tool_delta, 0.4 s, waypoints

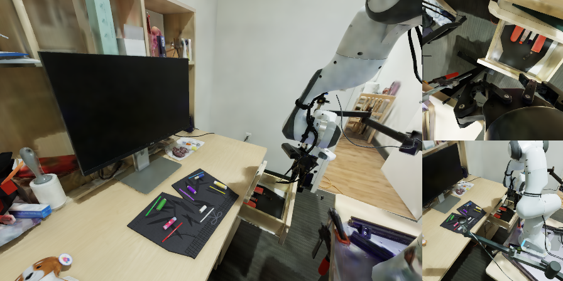R 413 506 585, -14 98 -13, 14 15 98, 87. Camera 526, 3 45 89, 100 -6 0

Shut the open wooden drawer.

R398543552516527549501
